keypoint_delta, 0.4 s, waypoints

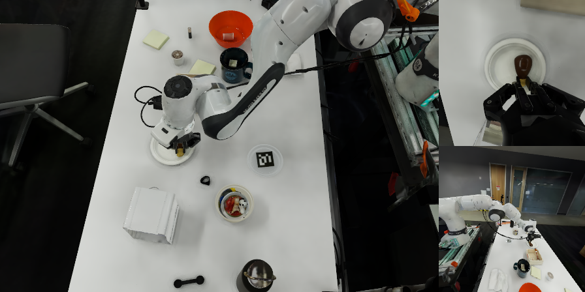R -132 996 491, -9 100 -1, 99 9 11, 22. Camera 1012, 0 89 45, 100 0 0

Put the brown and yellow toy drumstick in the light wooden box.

R507417504524502503480497498
